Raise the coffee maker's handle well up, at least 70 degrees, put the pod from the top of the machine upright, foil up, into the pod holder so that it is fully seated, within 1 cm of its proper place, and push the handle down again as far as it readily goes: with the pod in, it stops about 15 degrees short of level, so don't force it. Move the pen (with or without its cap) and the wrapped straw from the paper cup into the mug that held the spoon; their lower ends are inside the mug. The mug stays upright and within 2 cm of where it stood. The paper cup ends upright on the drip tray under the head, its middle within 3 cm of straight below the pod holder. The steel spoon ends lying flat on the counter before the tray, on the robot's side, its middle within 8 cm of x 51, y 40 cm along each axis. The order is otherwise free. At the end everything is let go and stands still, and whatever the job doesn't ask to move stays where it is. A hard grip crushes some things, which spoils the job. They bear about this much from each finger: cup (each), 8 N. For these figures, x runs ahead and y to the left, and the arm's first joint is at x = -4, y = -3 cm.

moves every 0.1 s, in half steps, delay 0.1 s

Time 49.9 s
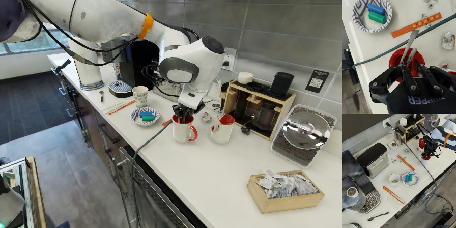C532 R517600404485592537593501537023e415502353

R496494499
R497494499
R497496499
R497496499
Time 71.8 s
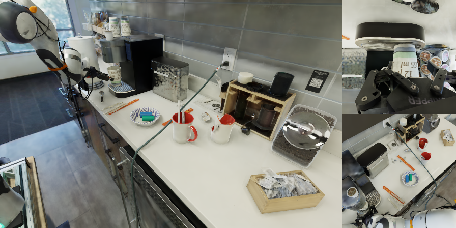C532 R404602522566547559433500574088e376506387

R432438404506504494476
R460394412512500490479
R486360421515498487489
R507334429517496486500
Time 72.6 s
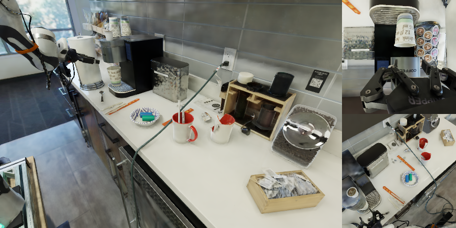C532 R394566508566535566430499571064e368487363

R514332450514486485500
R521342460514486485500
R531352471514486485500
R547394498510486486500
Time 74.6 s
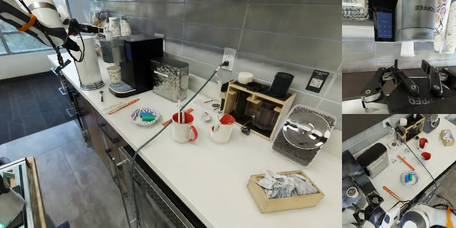C532 R406528507560517578421500561064e368481347

hold
hold
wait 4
R509520510
R520544523
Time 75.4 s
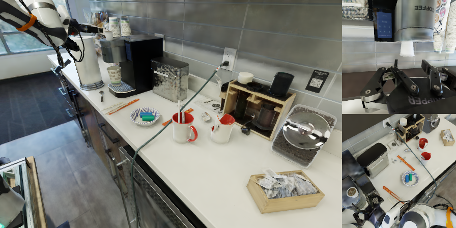C532 R406528507560517578421500561064e368482348

R527552533
R532552542
R533536544
R531522545
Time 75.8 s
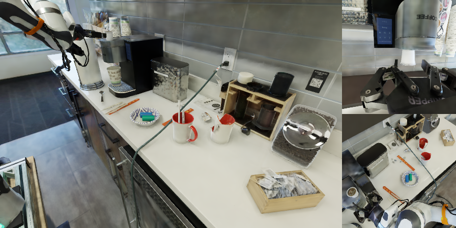C532 R409535510560518578420501560064e370483352

R531512545
R531508545
R533506544
R533508544
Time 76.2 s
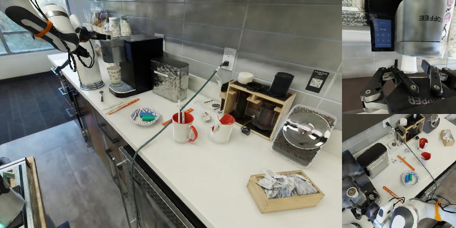C532 R413537515560518578421501561064e372485357

R525506534
R516506524
R509504516
R505500511
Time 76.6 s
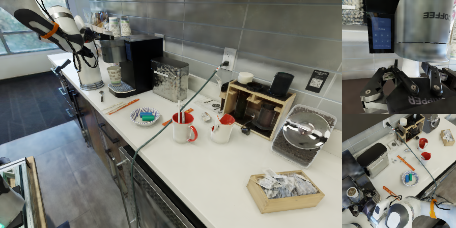C532 R416538519561517578421501561064e374487361

R507500508501500502480
R506500506501500502480
R504502505501500502483
R501502504501500502493
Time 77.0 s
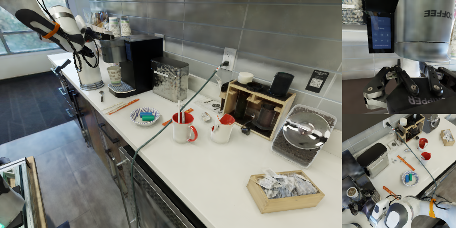C532 R416538519561517578421500561048e374487362

R499502503
hold
hold
hold
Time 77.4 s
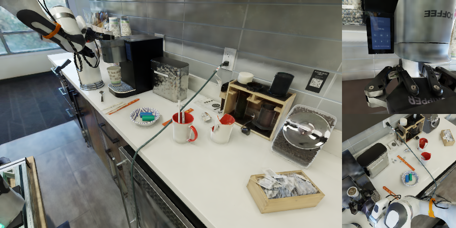C532 R417538520560517578421500561044e374488362

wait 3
R500492500
R500484500
R500478500
R499474498
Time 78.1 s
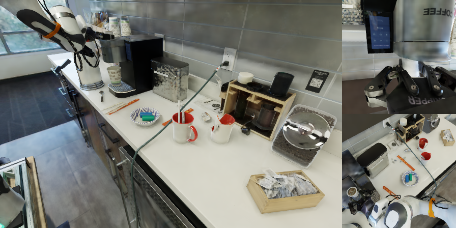C532 R416537520560517578421499561044e374488362

R501472496
R500470494
R501462491
R501456489
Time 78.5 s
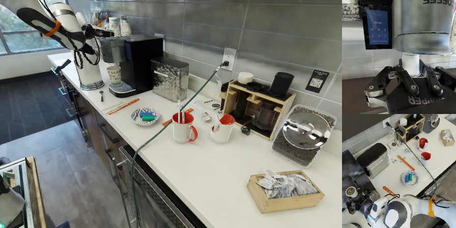C532 R416534521560516579421498561044e374487362

R500466487
R500478487
R500490487496502499500
R498496488494502500500
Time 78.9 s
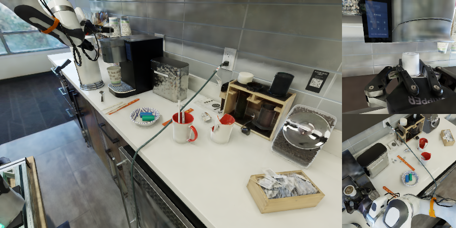C532 R417529521560516579420498561044e374487361

R498498488494502500500
R501496489
R501496489
R501498491
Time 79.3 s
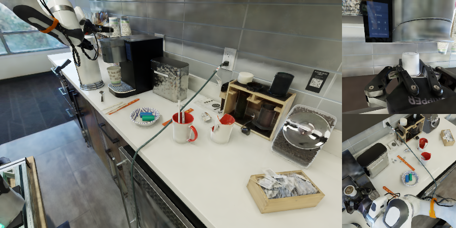C532 R416529521560517578421499561044e374487361

R500500492
R500504494
R500506494
R500504494
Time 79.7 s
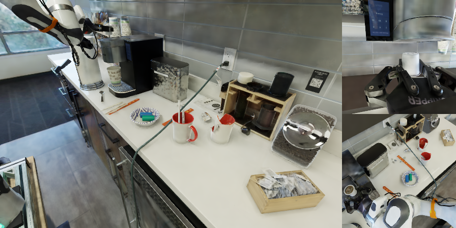C532 R417528521560517578421500561044e374487360

R499502496
hold
hold
hold
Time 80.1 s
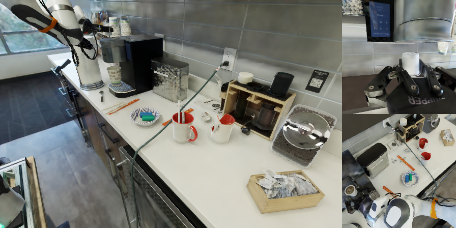C532 R416529520560518578421500561044e374486360

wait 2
R526502502
R551502503
R573504506
R583504512
R586502521
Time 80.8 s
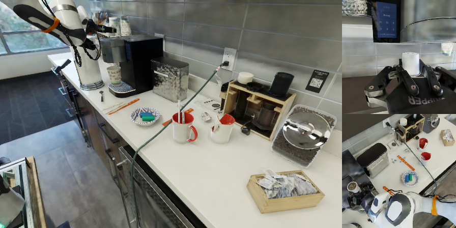C532 R423530518562519577422500563044e375486359

R584502528
R582504535504496499500
R583506537504496499500
R583506537506496498500
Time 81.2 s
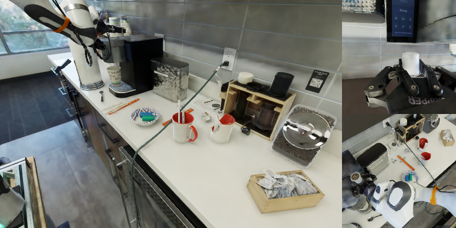C532 R436530517562519576423501563044e379488361

R578506536506494498500
R558506536504494499500
R544510534504494499500
R534514533504494499500
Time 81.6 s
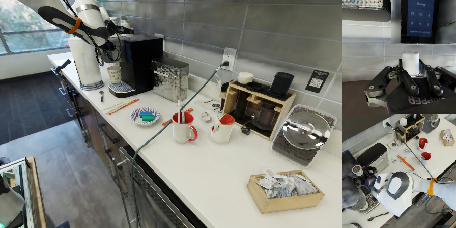C532 R447530518562519576423501563044e383490364

R524520530504494499500
R517526528
R512528526
R508526525
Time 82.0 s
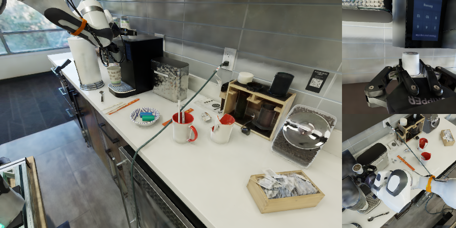C532 R449533519562519576422501563044e384492366

R507522523
R507520523
R507518521
R507520521
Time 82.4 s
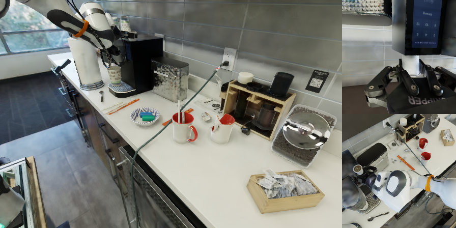C532 R450536520561519577422501562044e385492367

R507514521
R506510519
R506506519
R506504519
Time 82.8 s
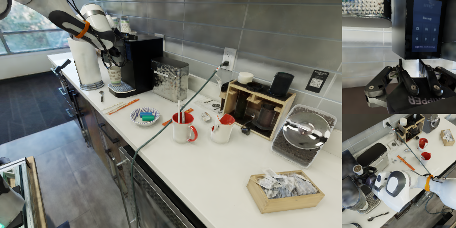C532 R450538520561519577421501562044e385493367

R506502519
R506502519
R506502519
R505500515
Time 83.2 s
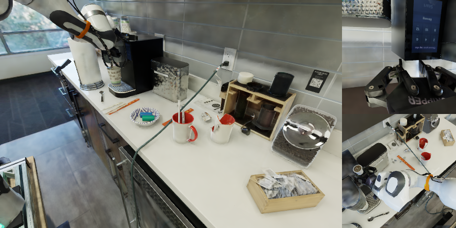C532 R450539520560519578421500561044e386493368

R504500511
R500498506
hold
hold
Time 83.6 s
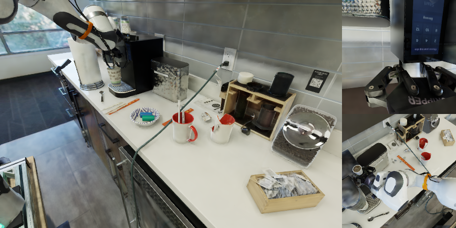C532 R451539522560517578421500561044e386495369

hold
hold
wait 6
R499500496500502500520
R499500496500502500520
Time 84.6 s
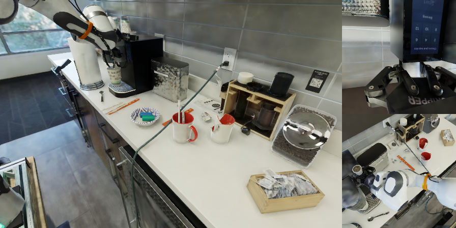C532 R450539523560517578421500561046e386495370

R499500496500502500517
R501502496498500501508
R501502496
R501502496
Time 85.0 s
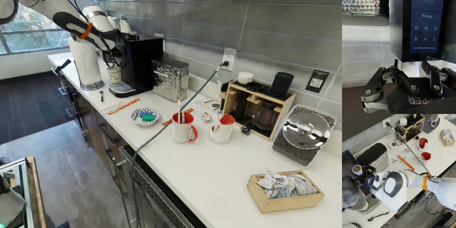C532 R450538523560517578421500561064e386495370

R501502496
R501502496
R501502496
R501502496
hold
R485494479
R472488463
R459484448
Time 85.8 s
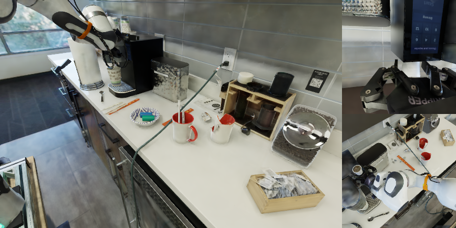C532 R450539521561517578421500561064e386494368

R450480440
R436480436
R427482433
R436486444
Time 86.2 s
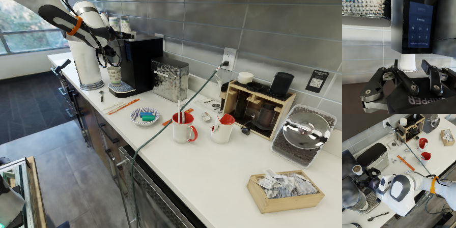C532 R443536514560519578420502560064e381489361

R434486443504504501500
R432486444506504500500
R425486440506504500500
R441488453506504500500
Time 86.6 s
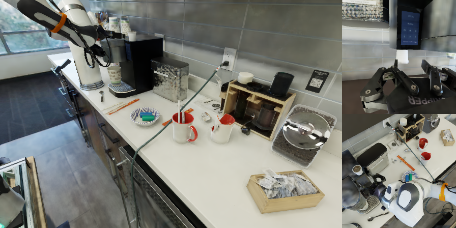C532 R433535506559519578420502560064e375484353

R434492462506504500460
R428496470506504500460
R413500475504504501460
R431500482504502499460
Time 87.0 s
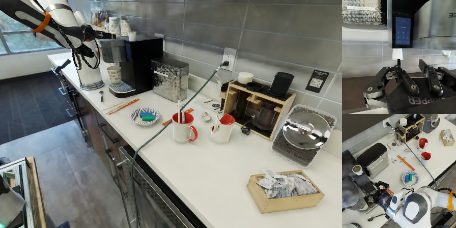C532 R423534501560519578420500561047e371481346

R431504492503504497460
R429510501501504497467
R419516509501506497477
R435512512501504497486
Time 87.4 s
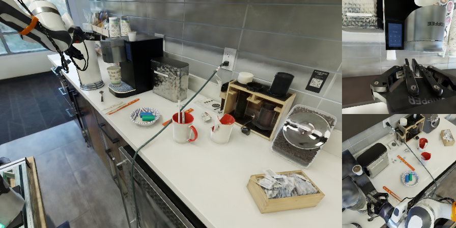C532 R411537499560519577421500561010e367480343

R440522523499510503495
R450532535494516506500
R451540545492518507500
R457536549494514506500
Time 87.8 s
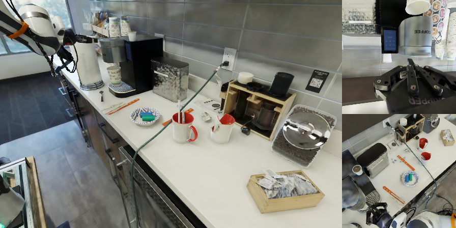C532 R402541499564523573425500566000e366481345

R467534556494512506500
R480528557494512506500
R486522557495512506500
R488518554497512505500
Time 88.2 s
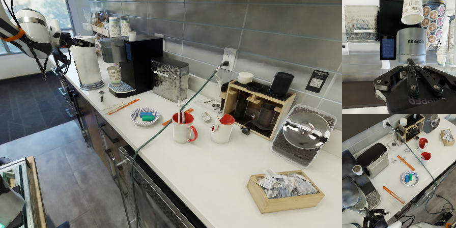C532 R397547502568528568429501571000e366482350

R487514552497510505500
R488512548497510505500
R489510545499508504500
R488510543499508504500
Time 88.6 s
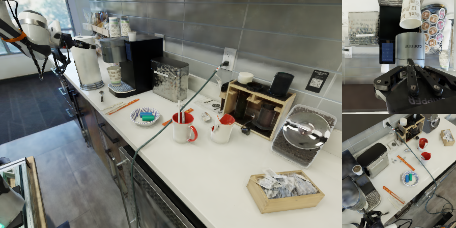C532 R396550505570532563433501574000e367484355

R488510542499508504500
R489506539499506503500
R492500536
R493498532
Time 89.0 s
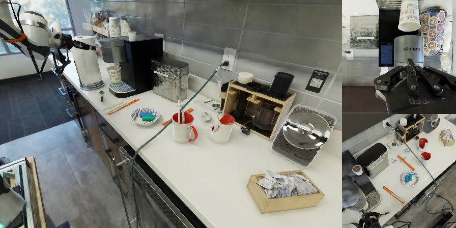C532 R395552507571535561435501576000e368485358

R494496529
R496494526
R496494526
R495496525
